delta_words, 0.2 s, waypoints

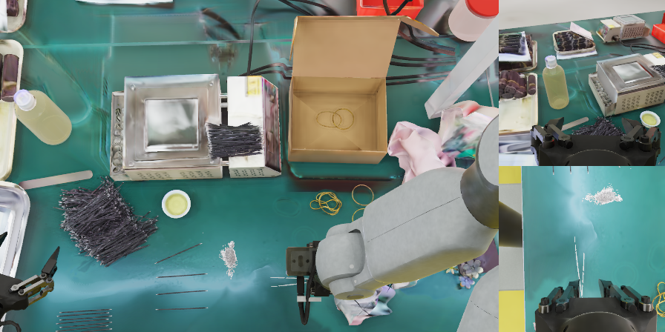R 110 1156 84, -9 100 1, -2 -1 100, 31. L -350 997 119, 22 57 79, 96 1 -27, 89. Camera 1212, 0 97 24, 100 0 0

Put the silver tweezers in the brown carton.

R left 1 down 2 near 7 ccw 1 close 1
